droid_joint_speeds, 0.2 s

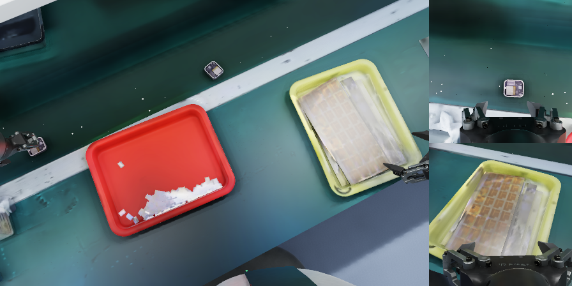R joints -122 30 71 114 38 -24 -35, 335 -384 73, 51 37 -78, 61 -80 1, 103. L joints 118 8 -68 -101 -145 34 -52, 425 486 80, 20 10 -97, 44 -90 0, 69. Camera 147 70 938, 28 -3 -96, -12 -99 0

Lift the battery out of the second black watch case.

[-0.13, -0.95, -0.01, -0.47, 0.24, 0.10, -0.10, 0.00, 0.00, 0.00, 0.00, 0.00, 0.00, 0.00, 0.00, 0.33]
